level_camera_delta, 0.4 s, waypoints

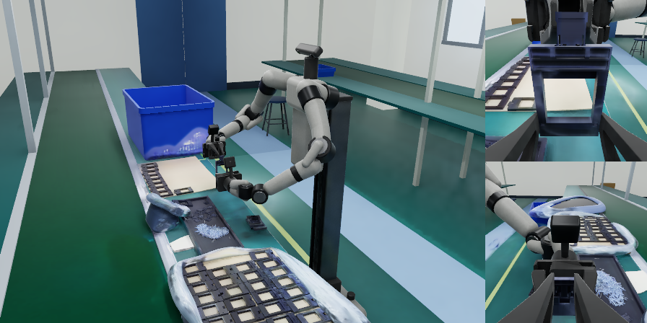R -91 608 1740, 37 0 -93, -93 0 -37, 17. L -83 689 1721, -37 0 93, 93 -1 37, 51. Camera 842, 0 34 94, 100 0 0

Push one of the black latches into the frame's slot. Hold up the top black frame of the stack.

R499510500501500500483 L499498500500500501459
